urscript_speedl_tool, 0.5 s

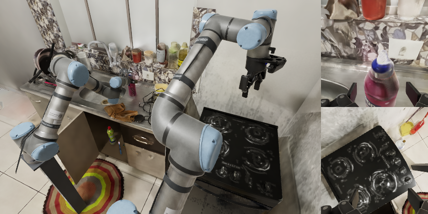R 391 486 640, 11 98 -14, -80 0 -60, 87. L -249 854 1308, 19 50 85, 97 1 -22, 88. Camera 1628, 0 66 75, 100 0 0

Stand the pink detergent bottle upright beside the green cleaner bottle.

speedl(in_tool([0.000, 0.000, 0.000, 0.00, 0.00, 0.00]), a=5) # right
rq_move(0) # right
speedl(in_tool([0.001, -0.001, 0.004, 0.00, 0.00, 0.00]), a=5) # left
rq_move(118) # left
